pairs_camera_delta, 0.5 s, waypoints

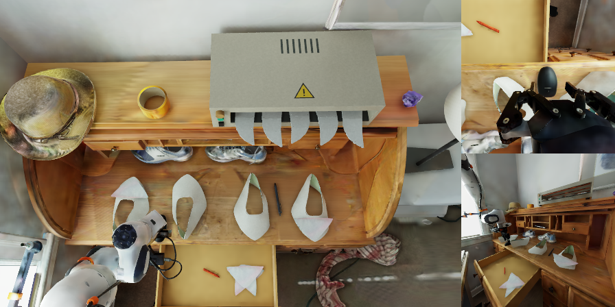R -291 308 1228, 3 21 98, -100 -2 4, 80. Camera 1435, -2 -34 -94

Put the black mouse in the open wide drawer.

position x=+0 y=+8 z=+34 rotation rx=+0.0 ry=-0.3 rz=-0.4 grip=-1
